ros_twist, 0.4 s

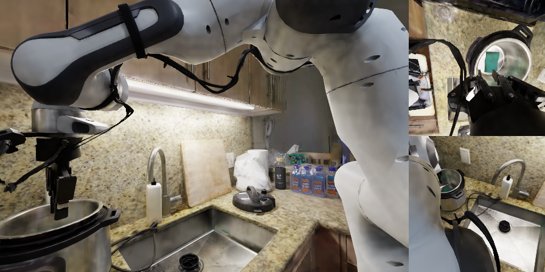R 522 370 391, 9 2 -100, 99 11 9, 33. Camera 35 401 541, 70 -71 1, -71 -70 -3

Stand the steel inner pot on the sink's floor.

twist: {linear: {x: -0.029, y: -0.002, z: -0.018}, angular: {x: 0.00, y: 0.13, z: 0.00}}
gripper: {position: 0.032}
